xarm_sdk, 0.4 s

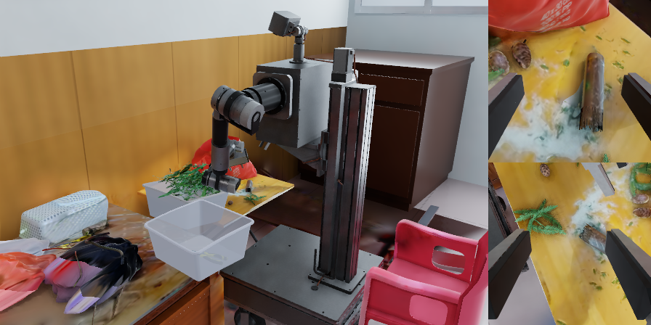R 350 -307 223, 24 50 -83, 90 -43 0, 41. L 461 -222 106, 31 -68 -66, -76 -59 25, 55. Camera -795 1445 896, 55 -76 -34, -81 -59 0
right.set_servo_cartesian([349.8, -306.9, 223.2, -179.8, -33.8, 64.2])
right.set_gripper_position(424)
left.set_servo_cartesian([460.6, -222.1, 106.1, 159.2, -44.7, -37.2])
left.set_gripper_position(566)

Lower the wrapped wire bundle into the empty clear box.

right.set_servo_cartesian([348.4, -304.7, 222.5, -179.5, -33.9, 64.1])
right.set_gripper_position(425)
left.set_servo_cartesian([429.0, -242.7, 49.9, 159.4, -46.6, -33.0])
left.set_gripper_position(564)
